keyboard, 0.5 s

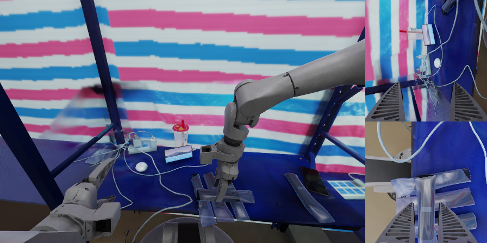R 137 512 394, -9 100 0, 4 0 100, 59. L -235 391 348, 0 38 93, -3 93 -38, 119. Base. Camera 565, 0 45 89, 100 0 0

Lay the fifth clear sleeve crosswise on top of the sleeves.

R> d68 r23 w9 e9
